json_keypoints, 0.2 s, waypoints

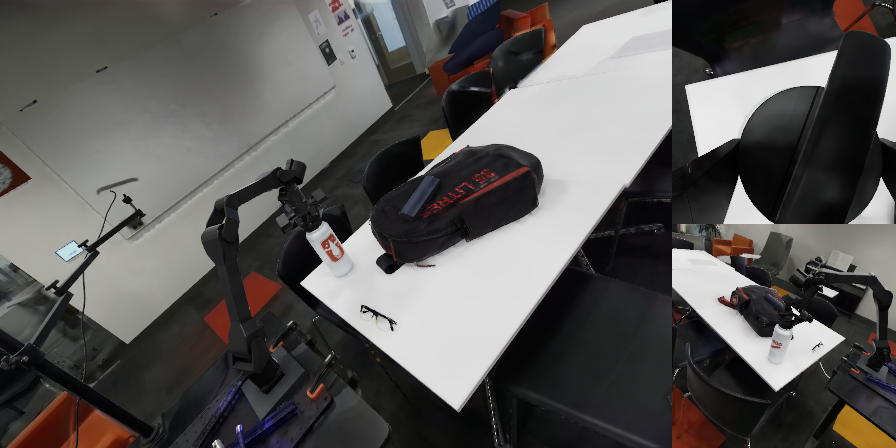R 415 258 239, 16 43 -89, 95 -31 2, 67. Camera 69 -692 690, 36 82 -45, 67 -56 -48
{"arm": {"points": [396.0, 205.8, 345.5, 373.9, 271.5, 238.4, 456.4, 244.4, 239.9]}}

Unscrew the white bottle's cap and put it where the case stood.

{"arm": {"points": [397.5, 205.7, 352.3, 373.9, 270.4, 245.5, 454.0, 247.2, 246.4]}}
